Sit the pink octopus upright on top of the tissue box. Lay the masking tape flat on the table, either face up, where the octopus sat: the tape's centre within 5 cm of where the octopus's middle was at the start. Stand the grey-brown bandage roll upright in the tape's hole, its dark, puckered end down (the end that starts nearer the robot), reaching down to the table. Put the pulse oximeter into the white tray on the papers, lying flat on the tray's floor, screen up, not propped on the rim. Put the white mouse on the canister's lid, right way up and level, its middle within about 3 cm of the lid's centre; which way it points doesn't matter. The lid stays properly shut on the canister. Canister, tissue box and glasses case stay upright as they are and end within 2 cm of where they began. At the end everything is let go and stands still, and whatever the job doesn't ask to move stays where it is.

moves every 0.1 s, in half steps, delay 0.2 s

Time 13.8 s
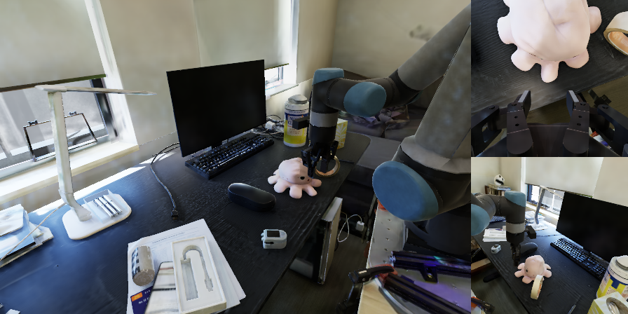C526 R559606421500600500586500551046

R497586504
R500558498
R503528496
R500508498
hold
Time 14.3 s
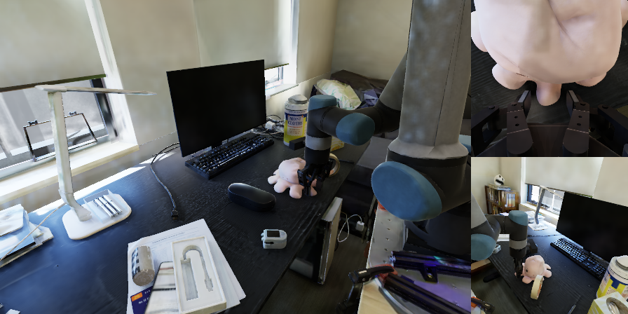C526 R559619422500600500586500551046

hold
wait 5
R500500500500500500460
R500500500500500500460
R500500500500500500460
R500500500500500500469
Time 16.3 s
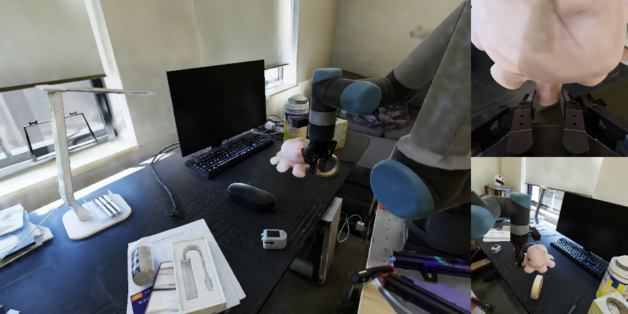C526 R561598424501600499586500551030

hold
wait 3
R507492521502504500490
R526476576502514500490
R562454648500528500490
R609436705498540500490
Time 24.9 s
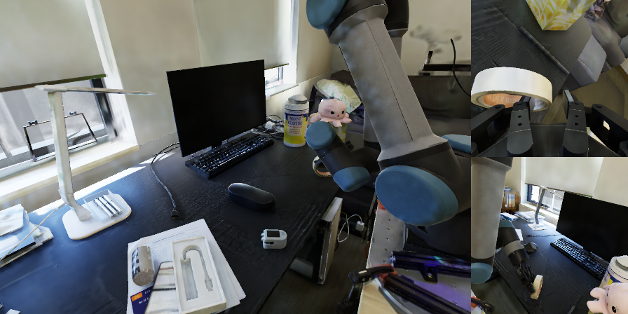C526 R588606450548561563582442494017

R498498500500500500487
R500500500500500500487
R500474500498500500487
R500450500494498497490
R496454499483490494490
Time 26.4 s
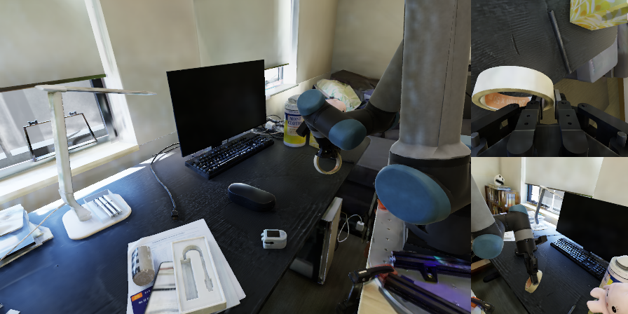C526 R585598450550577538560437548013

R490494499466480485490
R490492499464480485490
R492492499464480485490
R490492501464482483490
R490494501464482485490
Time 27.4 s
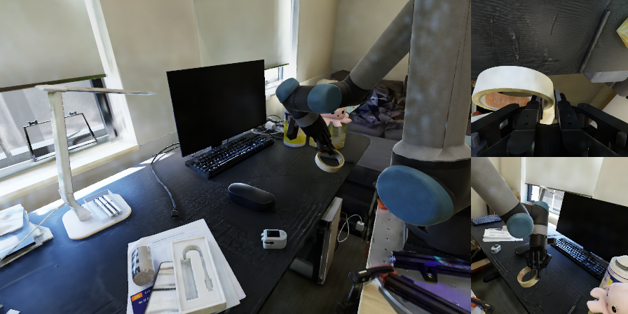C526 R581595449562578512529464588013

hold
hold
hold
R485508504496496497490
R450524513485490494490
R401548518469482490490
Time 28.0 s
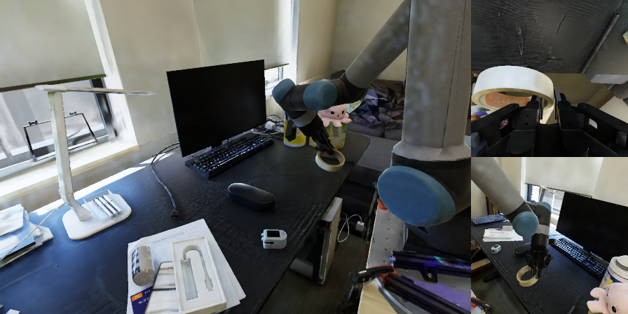C526 R579596450563577509525469592013

R367570516460476486490
R356582502458476484490
R372578488462478483490
R413556484474486486490
R459528488487492494490
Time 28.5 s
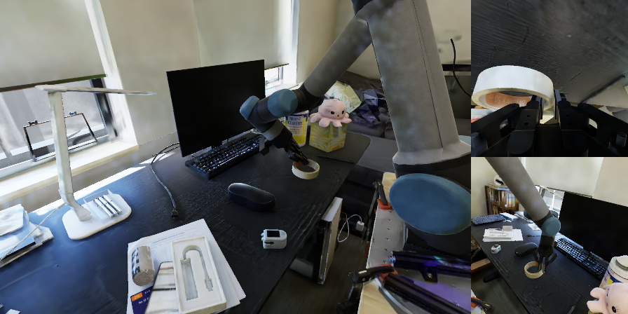C526 R553610452571571500508493599013

R491508495
hold
hold
hold
R500510498
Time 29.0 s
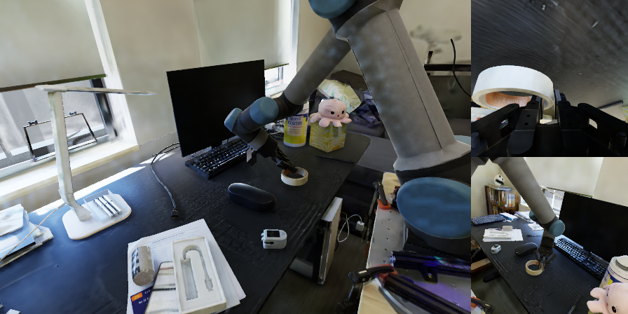C526 R548613450572569498504498600013

R500528500
R500536500
R500524498
R500508498
hold
hold
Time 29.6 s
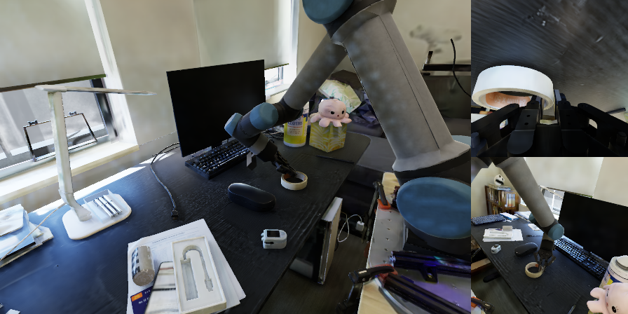C526 R548617450572569498504498600013

hold
R500502498498502500517
R500502498500500500517
R500500500500500500517
R502500502500500500509
R483480504
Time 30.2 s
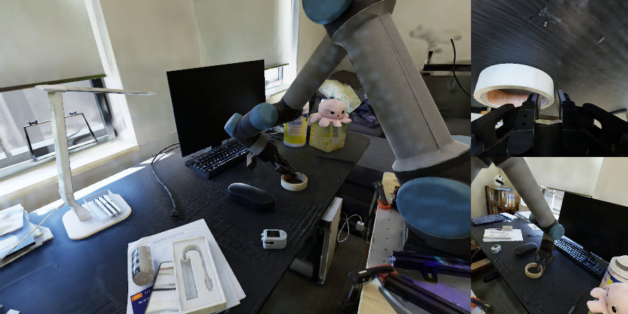C526 R548618450572569498504499600030

R464464501
R450444479500500512506
R451436457503500525506
R462436436503500537513
R471442429503500539508
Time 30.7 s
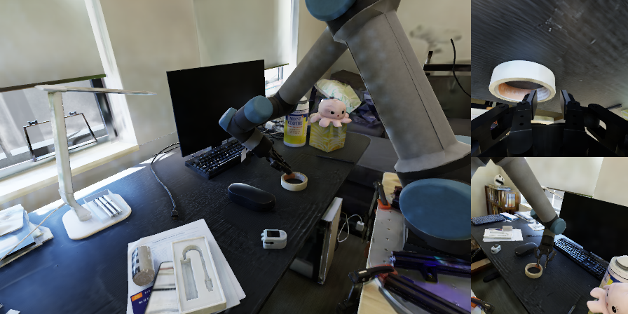C526 R541610447568573497505499600036

R478448426500500540514
R478448428501500538507
R481460445502500531510
R488468458503500523500
R493484481500500512500
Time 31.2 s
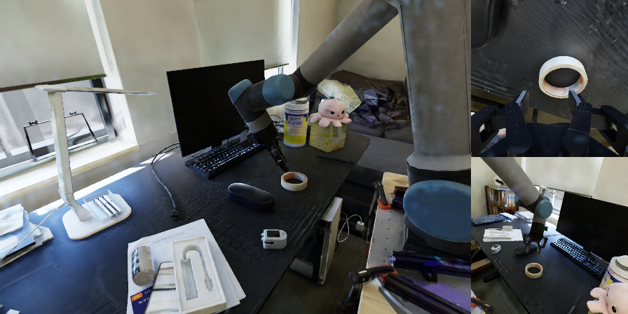C526 R536598430543590498505499600052

R497492492
hold
hold
hold
hold
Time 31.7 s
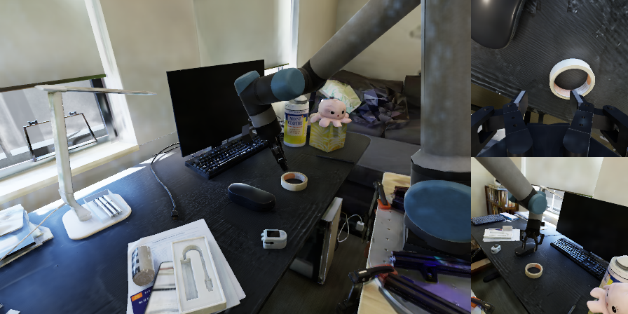C526 R535597428539592498505500600054

R490502484502500502500
R470514443507500511500
R443530387509500523500
R430540335509500534500
R431540303505500539500
R447534287500500540500
R467526300497500538500
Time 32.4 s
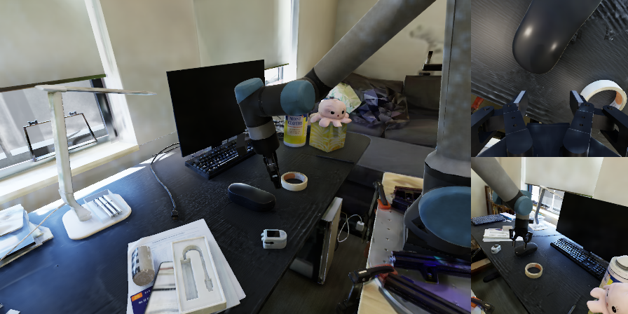C526 R522604397519598503506496600054

R487518333494500531500
R499510391495500522500
R501502450497500510500
R500498488
hold
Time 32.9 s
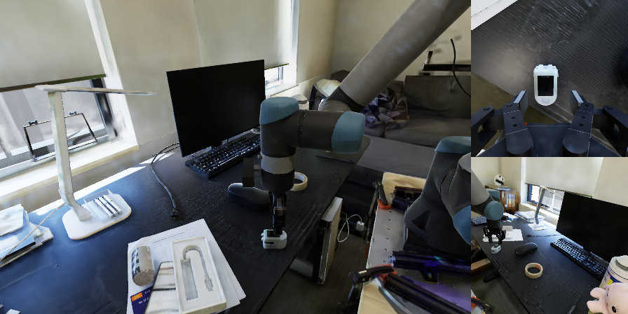C526 R520607369500600500506500600054

hold
hold
R498524502
R496566501
R496584501
R500556500
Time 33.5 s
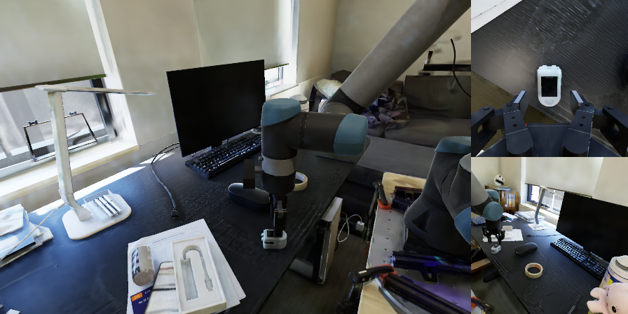C526 R519614369500600500506500600054

R502520498
R502502498
hold
hold
R502502500500500500460
R502502500500500500460
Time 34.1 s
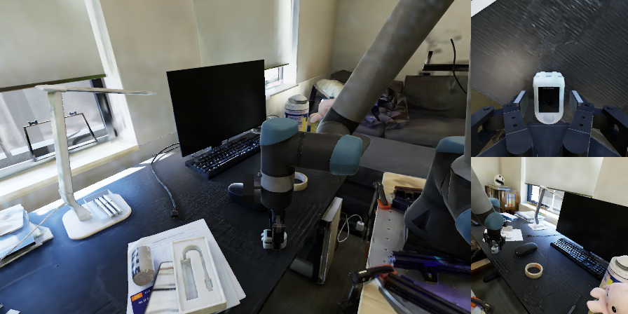C526 R519618369500600500506500600053

R500502500500500500460
R500500500500500500463
R500500500500500498467
R502500500500500498467
R500476500500502500467
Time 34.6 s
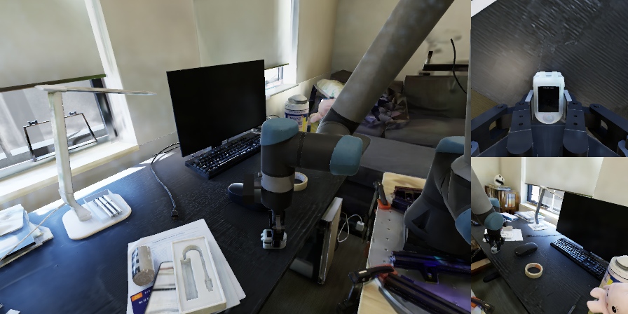C526 R519618369500600500506500600033

R500452500500506500490
R494454497500520500490
R490472497500534500490
R486488496500542500490
R486488498500542500490
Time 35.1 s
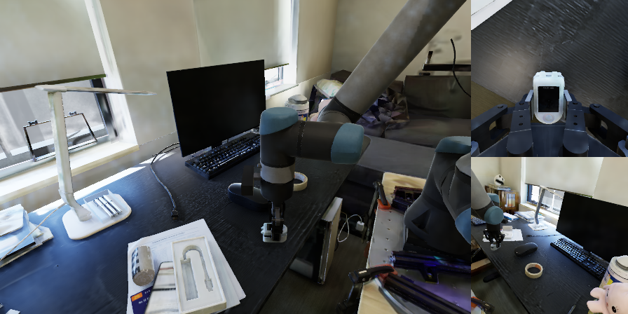C526 R519612369500600499517500599033

R484488496500542500490
R486488496502542500490
R485488494502542500490
R486488496502542502490
R486488496500542502490
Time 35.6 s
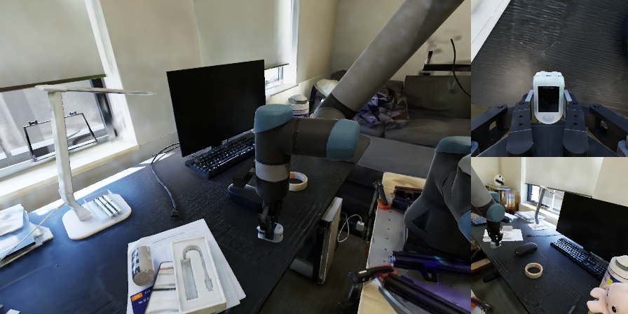C526 R516610368501600500552500586033

R486488498500542500490
R484488496500542500490
R486488496500540500490
R490492497500532500490
R492492499500524500490
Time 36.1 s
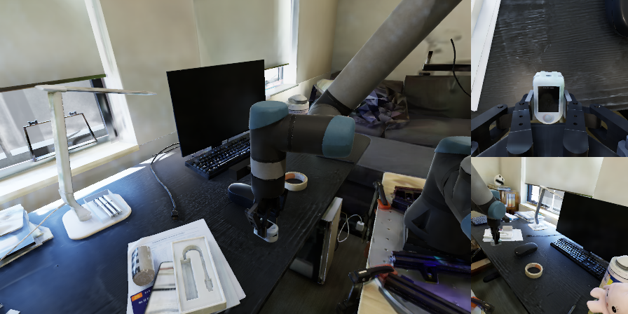C526 R513608367500600499575500566033

R494494499502512500490
R496496499
R496496499
R498498502
hold
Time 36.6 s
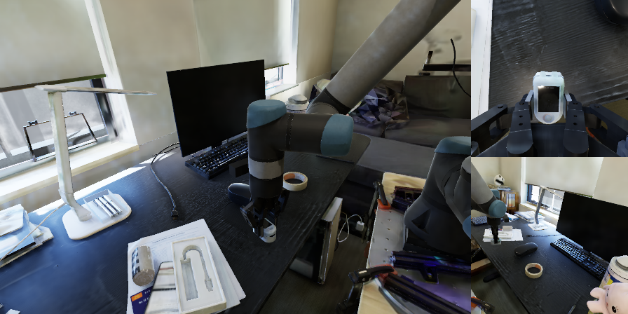C526 R512607366500600500581500558033

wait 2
R488498500500502500490
R456494494500508500490
R416492482500516500490
R380494465500524500490
R361496452500528500490
R359500440500530500490
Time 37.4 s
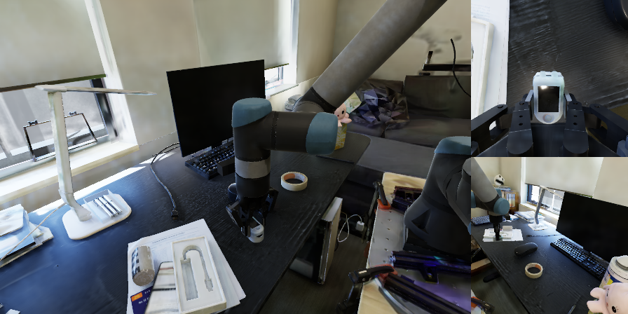C526 R496606363500600500587500549033

R372504436500528500490
R397508439500524500490
R435508459500516498490
R474506480500506498490
R497504495
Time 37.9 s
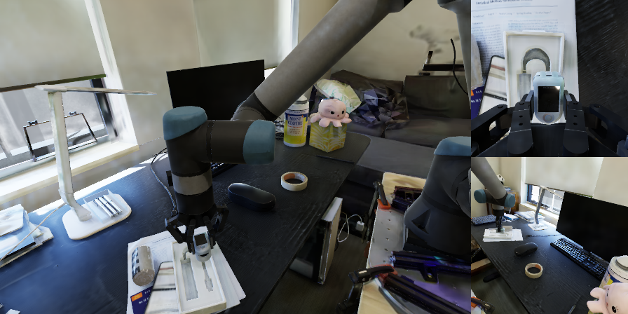C526 R472606350499600500595501532033

hold
hold
hold
R500514500
R500536500
R500546500
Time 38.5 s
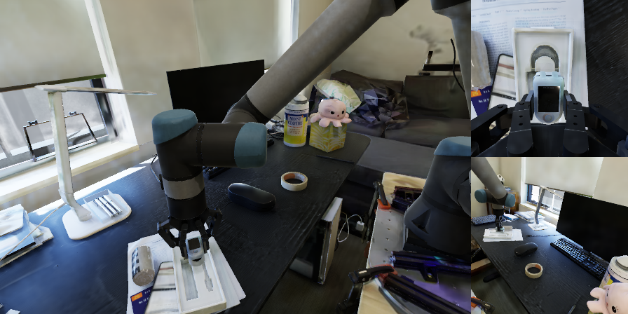C526 R471606350500600500595500532033

R502530500
R502512500
hold
hold
hold
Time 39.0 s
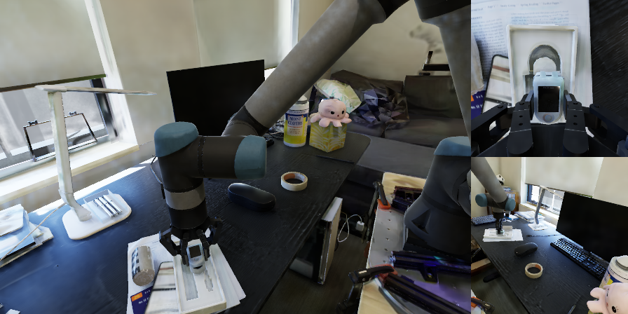C526 R471612350500600500595500532033

hold
R502500500500500500514
R500500500500500500513
R500500500500500500513
R500498500500500500509
R500470500
R498442500
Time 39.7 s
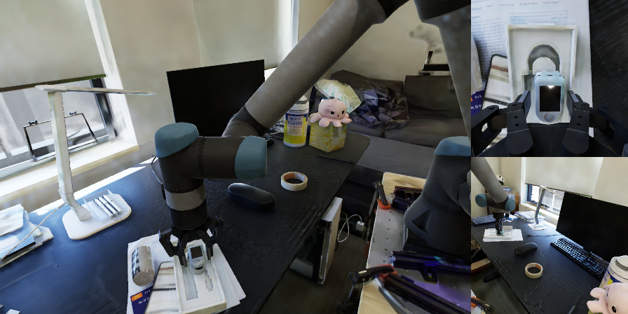C526 R472612350500600500595500532046

R479424505486498496514
R462426511475496492514
R458446512473496490521
R467464507479498493509
R481486503488498496508
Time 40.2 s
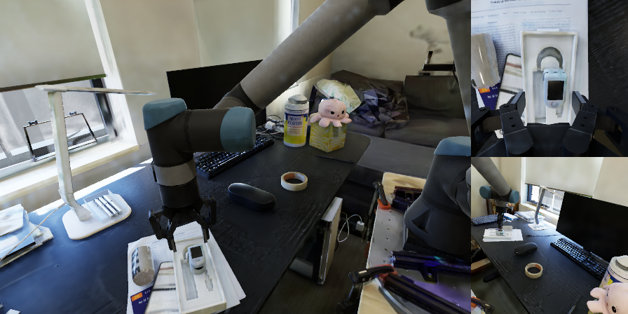C526 R466599352505599488594499534064

R490492501492500499500
hold
hold
hold
hold
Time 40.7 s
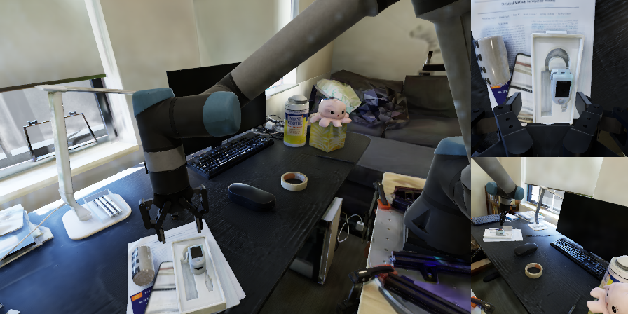C526 R465597353506599484594499534068

hold
hold
hold
R496502499498500498500
R479506503493498495500
R458512508485494490500
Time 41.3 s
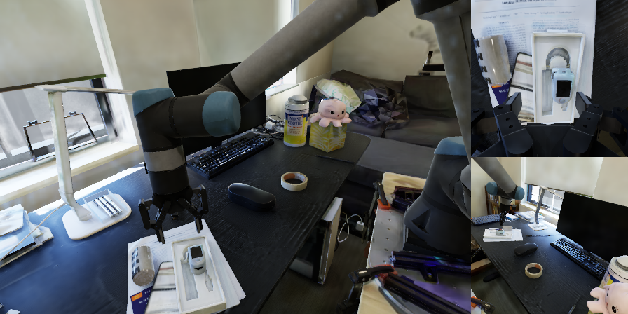C526 R464597352507598483594499534068

R438516514476492487500
R427520516470492486500
R423522519466494485500
R422522523464496485500
R426522526463496487500
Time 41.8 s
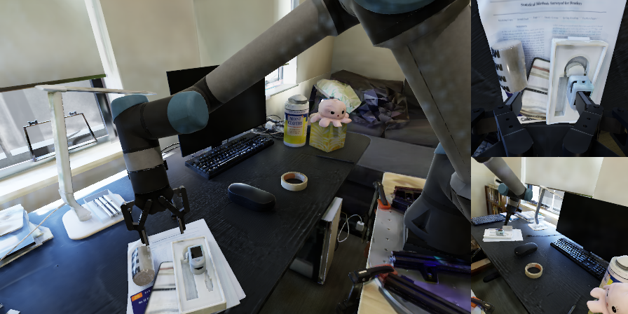C526 R451601355518592466592497539068

R436520525465498489500
R448518523469500492500
R461514519475502492500
R474510513484502496500
R489506505494500499500
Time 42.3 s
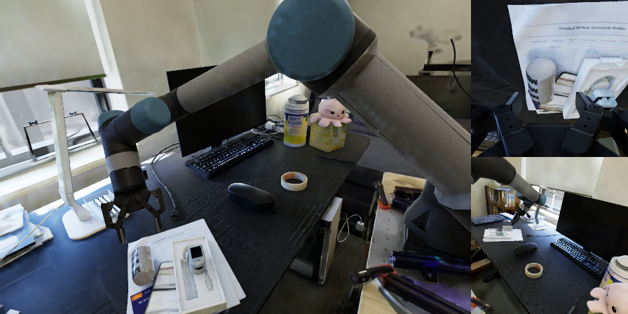C526 R437605360526578443591499540068

hold
hold
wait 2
R506524483
R519570448
R526586433
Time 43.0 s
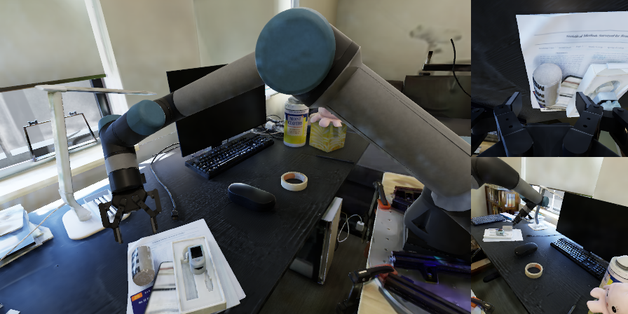C526 R436606361526577441592500540068

R517556454
R504516484
hold
hold
hold
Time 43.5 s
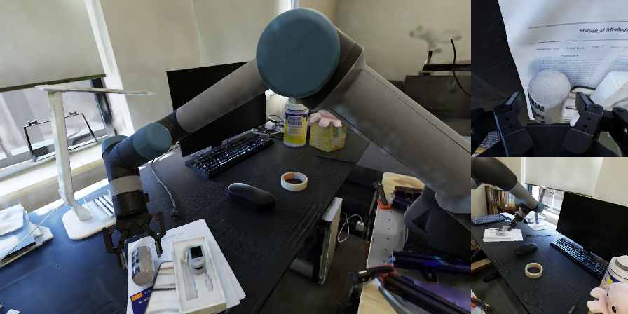C526 R439617352526577441591500540068

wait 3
R500500500498500500460
R500500500500500500460
R500500500500500500460
R500500500500500500460
R502498502500500500462
R502498502500500500462
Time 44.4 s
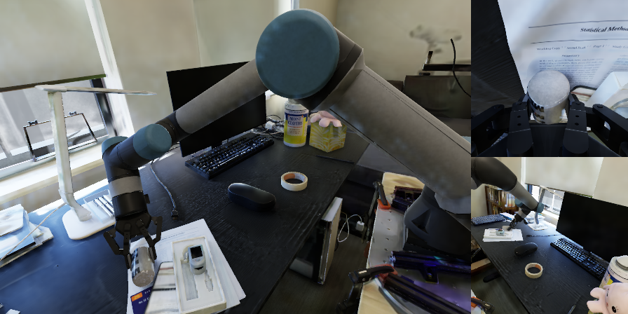C526 R439617352526576441592500540038

R502472502500500500462
R502444502
R520422519512506498490
R537418536523512495490
R554424550533520493490
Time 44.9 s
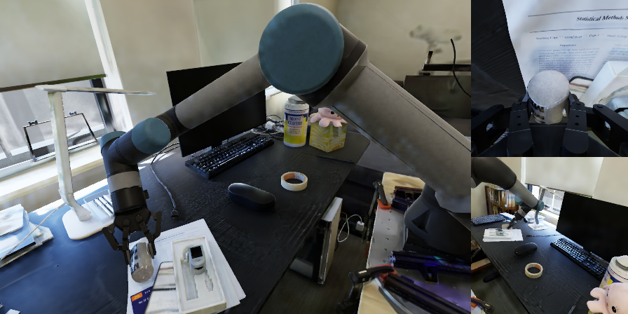C526 R441609353526578443592497538038

R557432554535520493490
R561438557537522493490
R563438557537522493490
R563440557538522491490
R561440557538522491490
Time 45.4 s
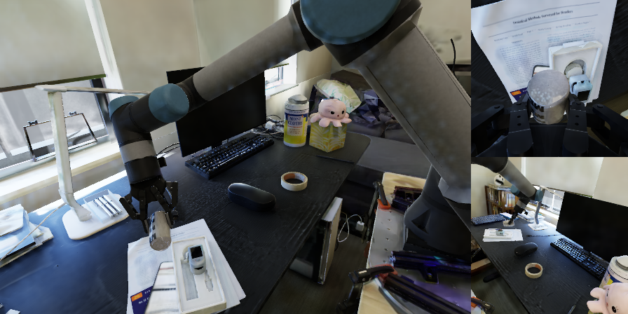C526 R455595365524589462597483519038

R560440559538522491490
R563440557537522493490
R563440557537520493490
R563440557537520493490
R561442557536520491490
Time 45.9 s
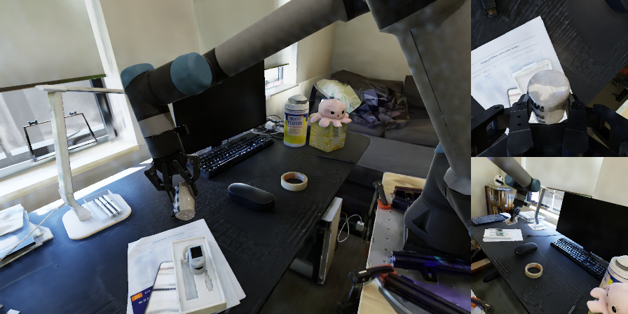C526 R467584375525595482597474499038

R561444555536522491490
R549454543527516494490
R538464534521512497490
R520478519510506497490
R511488510506504499490
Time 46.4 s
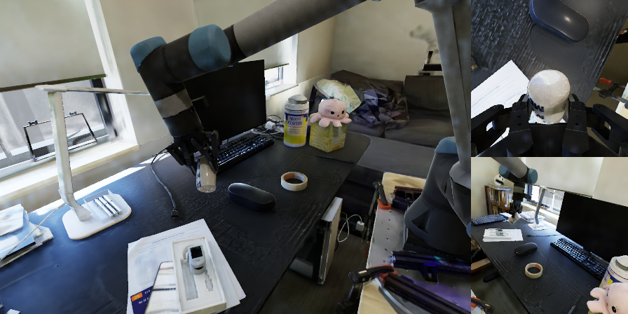C526 R479574386530595501593471478038

R503492505
R503494505
R501494504
R501494504
R502496502
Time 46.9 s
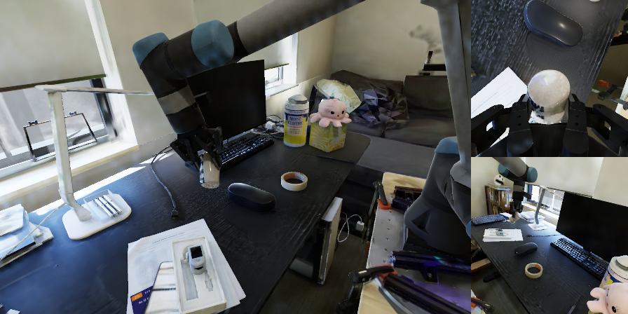C526 R480573386531595502593471476038

R502496502
hold
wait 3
R506508513504502499490
R528532548515508496490
R559562597527518492490
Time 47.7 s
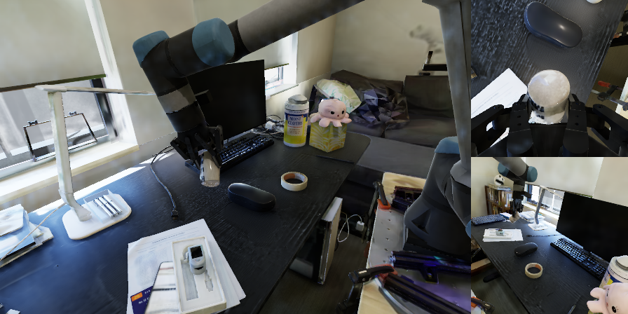C526 R480573387530595503593471476038

R594586638542530490490
R627596661552536487490
R657594663559540484490
R679582652561540482490
R690566631563538485490
